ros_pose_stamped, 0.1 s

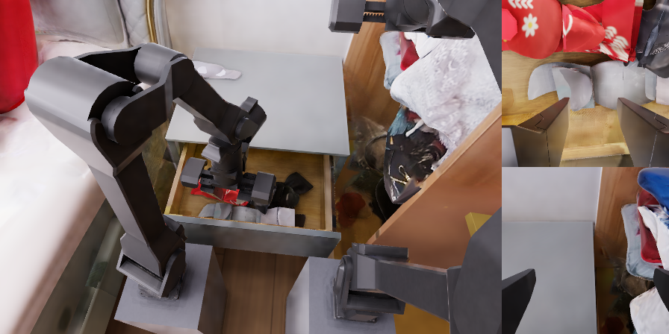R 353 -159 615, 77 -1 -64, -1 -100 1, 86. L 194 78 282, -4 1 -100, -13 -99 0, 35. Camera -108 0 879, 55 6 -84, 11 -99 0
right_pose: {position: {x: 0.3525, y: -0.1586, z: 0.6150}, orientation: {x: 0.906, y: -0.001, z: 0.423, w: 0.005}}
right_gripper: {position: 0.0858}
left_pose: {position: {x: 0.1941, y: 0.0778, z: 0.2821}, orientation: {x: -0.997, y: 0.068, z: 0.021, w: 0.003}}
left_gripper: {position: 0.0346}

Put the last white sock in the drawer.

right_pose: {position: {x: 0.3525, y: -0.1586, z: 0.6149}, orientation: {x: 0.906, y: -0.001, z: 0.423, w: 0.005}}
right_gripper: {position: 0.0857}
left_gripper: {position: 0.0337}
